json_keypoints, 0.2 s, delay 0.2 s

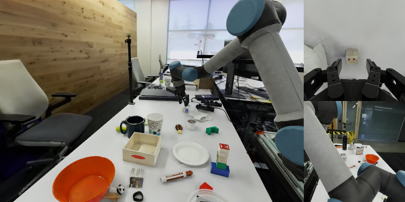R 482 -453 72, -23 -25 -94, 71 -71 1, 50. Camera 445 553 437, 24 -91 -34, -97 -26 1
{"arm": {"points": [509.8, -423.3, 184.6, 457.5, -428.4, 71.3, 506.6, -477.6, 72.1]}}

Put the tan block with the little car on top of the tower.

{"arm": {"points": [498.1, -430.5, 142.1, 444.3, -434.9, 29.5, 494.0, -483.8, 29.2]}}
